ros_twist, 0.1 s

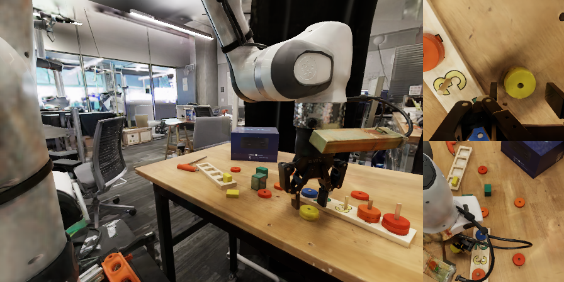R 466 -141 31, 0 0 -100, -85 53 0, 54. Camera 64 -299 254, 62 75 -21, 77 -64 -2

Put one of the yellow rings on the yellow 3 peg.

twist: {linear: {x: 0.000, y: 0.000, z: 0.000}, angular: {x: 0.00, y: 0.00, z: 0.00}}
gripper: {position: 0.054}
